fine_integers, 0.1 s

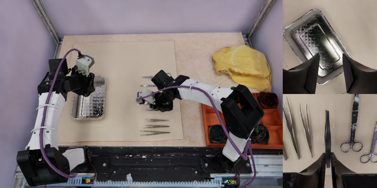R 248 -37 55, 2 37 -93, 100 0 2, 9. L 297 285 190, 61 -35 -71, -50 -87 1, 40. Camera -162 27 960, 48 3 -88, 1 -100 -3
24825,-3740,5527,-20181,-20251,-4165,853,29685,28499,19035,26430,-7030,10796,4046

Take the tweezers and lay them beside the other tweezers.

24020,-4510,4363,-20280,-20391,-3398,0,29632,28501,19123,26442,-7019,10792,3960
